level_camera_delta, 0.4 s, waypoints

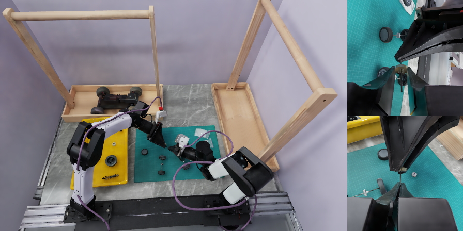R -9 883 412, -88 16 44, 43 -12 90, 1. L -41 869 430, 87 40 -28, 18 -80 -58, 19. Camera 972, 1 82 57, 100 -1 0

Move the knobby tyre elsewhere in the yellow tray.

R500502499499499500499 L501505498501499501512
